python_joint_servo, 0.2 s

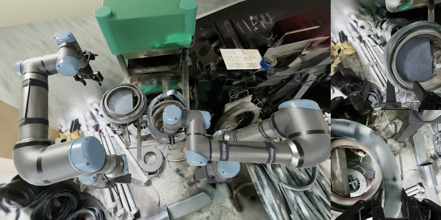R joints -7 -68 -120 -82 90 171, 173 -77 250, 0 0 -100, -100 -2 0, 38. L joints -77 -87 -86 -99 93 16, 474 374 380, -4 5 -100, -5 -100 -5, 87. Camera -85 -47 1090, 46 0 -89, -4 -100 -2
right.servo_j([-0.125, -1.182, -2.096, -1.435, 1.569, 2.990])
right.gripper.move(0.038)
left.servo_j([-1.342, -1.522, -1.499, -1.727, 1.629, 0.275])
left.gripper.move(0.087)

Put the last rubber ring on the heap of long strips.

right.servo_j([-0.209, -1.151, -2.111, -1.451, 1.570, 2.997])
right.gripper.move(0.000)
